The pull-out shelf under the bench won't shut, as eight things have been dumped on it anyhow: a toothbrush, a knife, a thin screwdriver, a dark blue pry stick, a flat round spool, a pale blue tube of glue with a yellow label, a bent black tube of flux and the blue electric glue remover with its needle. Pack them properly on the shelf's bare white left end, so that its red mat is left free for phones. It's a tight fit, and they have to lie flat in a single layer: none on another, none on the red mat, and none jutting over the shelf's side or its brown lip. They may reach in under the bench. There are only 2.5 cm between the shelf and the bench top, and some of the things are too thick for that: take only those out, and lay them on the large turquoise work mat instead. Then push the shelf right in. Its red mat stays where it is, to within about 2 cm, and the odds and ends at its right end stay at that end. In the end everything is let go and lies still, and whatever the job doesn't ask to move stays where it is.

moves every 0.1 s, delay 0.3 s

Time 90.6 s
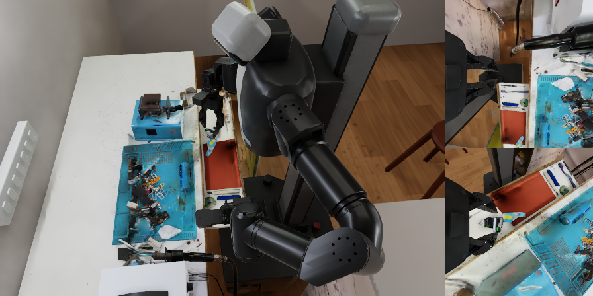C552 R488777488496596473411509545057e568706525 L513759362498598520490479597021e564650303

R500504500e495500505
R499504499
R500504499
R500504499
R500504498
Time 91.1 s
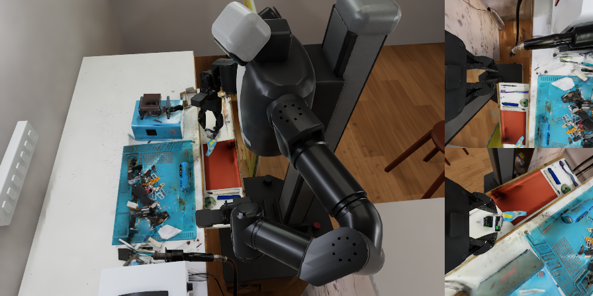C552 R487779488497596473411511545057e565706526 L513759362498598520490479597021e564650303

R501504498
R500504498
R501505498
R501505498
R500502499500500500460
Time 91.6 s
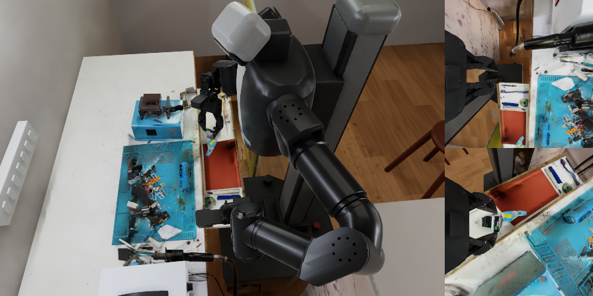C552 R487781487498596473411510545057e565707526 L513759362498598520490479597021e564650303

R500501499500500500460
R500500499500500500460
R500500500500500500460
R500500500500500500460
R500500500500500500460
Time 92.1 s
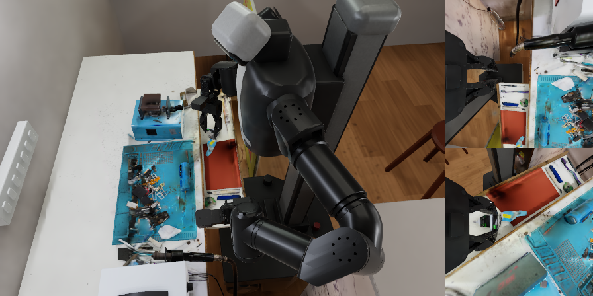C552 R487782487498596473411510545046e566707525 L513759362498598520490479597021e564650303

hold
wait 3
R500490500
R500481499500499500490
R500471497501495502490
R501465495501493504490
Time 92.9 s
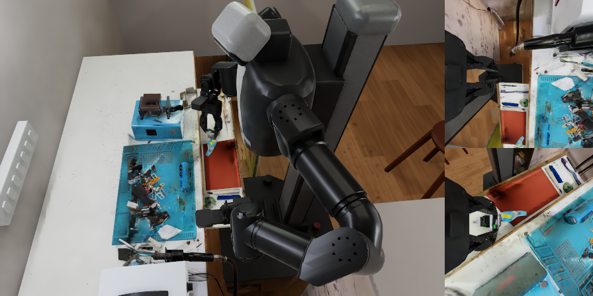C552 R487782487498596473411511545046e565707526 L513759362498598520490479597021e564650303

R503461493501491505490
R504460492502490505490e488486526
R503476495501494503490e488491519
R501491497500497501490
hold
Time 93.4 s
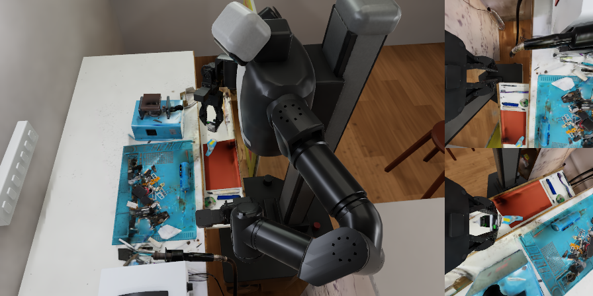C552 R488766485496597474407505536046e564703532 L513759362498598520490479597021e564650303

hold
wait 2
R498500498e497502500
R494502491499499500490e490507498
R489505482497498500490e482512495
R483506474496497500490e474517493
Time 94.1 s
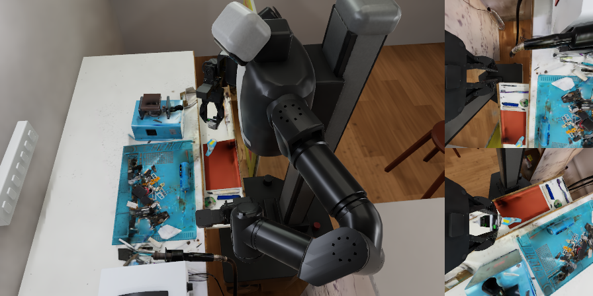C552 R488762484495597475406504533046e560702536 L513759362498598520490479597021e564650303

R478505467495495500490e464520491
R475504462495494500490e456521489
R472502460496493500490e450519487
R470500459498491500490e445516486
R468498462500491501490e442511486
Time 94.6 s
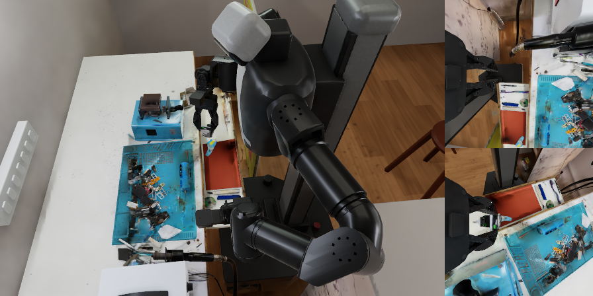C552 R481764472497595469404506527046e549708533 L513759362498598520490479597021e564650303

R467497467501491503490e443504487
R469496473503491503490e446499489
R471495479504492503490e449495489
R473494484505493503490e455492490
R476495490505495503490e463491491
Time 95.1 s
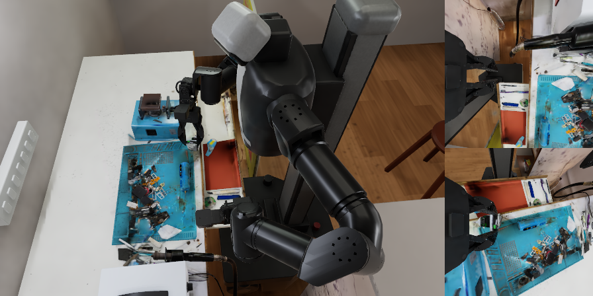C552 R467764454501595467401506513046e523714527 L513759362498598520490479597021e564650303

R481496494504496503490e472492493
R489497497503498501490e483495496
R495499498e493498498
R498500499
hold
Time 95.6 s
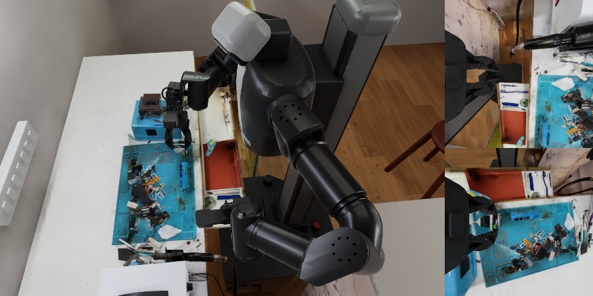C552 R456762449500597475400501504046e504710523 L513759362498598520490479597021e564650303

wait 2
R500506499
R500512499
R501516499
R500511500499500500490
R500510500e502499504
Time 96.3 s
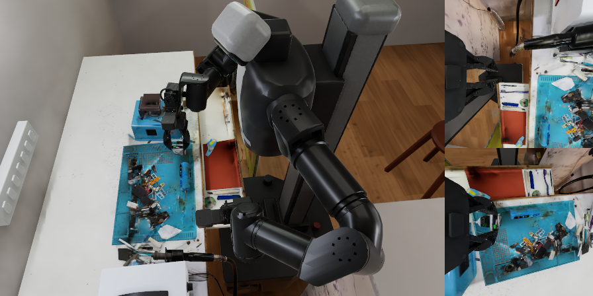C552 R455763448499597476400500504046e503710522 L513759362498598520490479597021e564650303

R500511500e501499504
R500510500
R501509500
R501505500500500500514
R500502500500500500513
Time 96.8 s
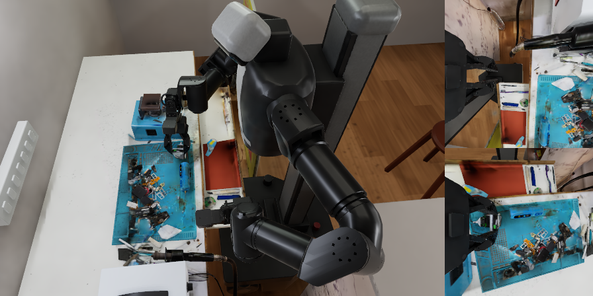C552 R455769448499597475400500504046e505711522 L513759362498598520490479597021e564650303

R500502501500500500511
R500501500500500500505
hold
hold
hold
